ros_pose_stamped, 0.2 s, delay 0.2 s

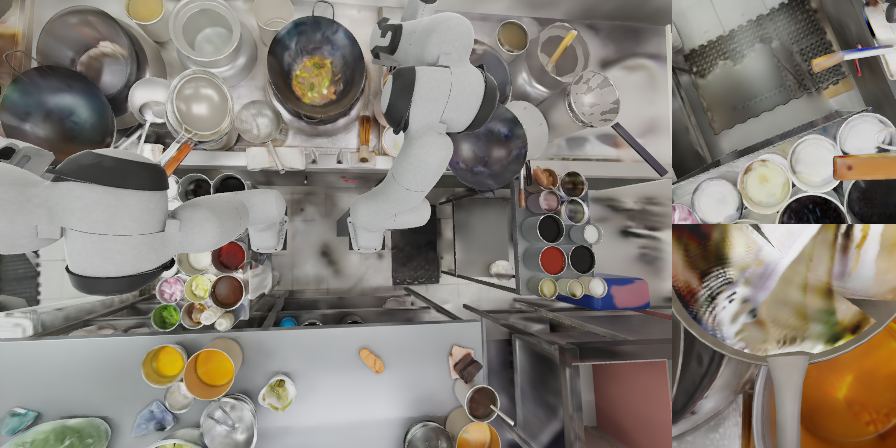R 612 -303 240, 5 0 -100, -2 -100 0, 11. L 46 755 411, -12 3 -99, 92 -38 -13, 26. Camera -89 -3 1053, 7 -8 -99, 0 -100 8
right_pose: {position: {x: 0.6117, y: -0.3031, z: 0.2395}, orientation: {x: 1.000, y: -0.010, z: 0.024, w: 0.002}}
right_gripper: {position: 0.0108}
left_pose: {position: {x: 0.0461, y: 0.7551, z: 0.4107}, orientation: {x: -0.830, y: -0.554, z: 0.042, w: 0.048}}
left_gripper: {position: 0.0257}

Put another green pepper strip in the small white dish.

right_pose: {position: {x: 0.6118, y: -0.3029, z: 0.2394}, orientation: {x: 1.000, y: -0.010, z: 0.024, w: 0.002}}
right_gripper: {position: 0.0000}
left_pose: {position: {x: 0.0526, y: 0.7393, z: 0.3866}, orientation: {x: -0.832, y: -0.548, z: 0.077, w: 0.044}}
